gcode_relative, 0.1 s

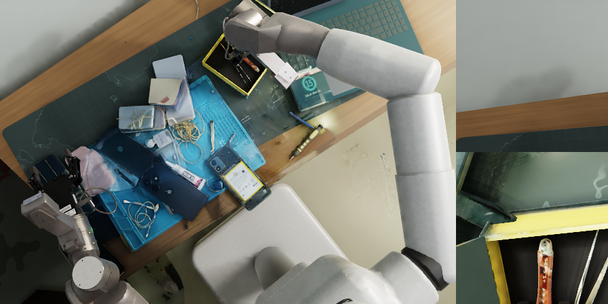R 551 -277 31, 10 -5 -99, -14 99 -6, 21. L 573 226 198, 95 -17 -28, -18 -98 1, 70. Camera 288 -21 1093, 8 -7 -99, -62 -79 0

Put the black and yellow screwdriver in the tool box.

T1 G91 G1 X-0.3 Y0.5 Z0.0 A0.0 B0.0 C0.0 S27.4
